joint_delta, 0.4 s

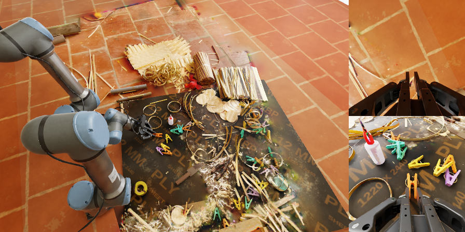R joints -20 -105 -139 -36 46 103, 415 -6 16, 61 -35 -71, -50 -87 0, 17. L joints 30 -105 -80 -85 90 -121, -183 812 278, 0 0 -100, -86 50 0, 12. Camera 311 -507 1051, 23 47 -85, 89 -45 0

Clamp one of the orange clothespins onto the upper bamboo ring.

R483556536420526488483 L500500500500500500499
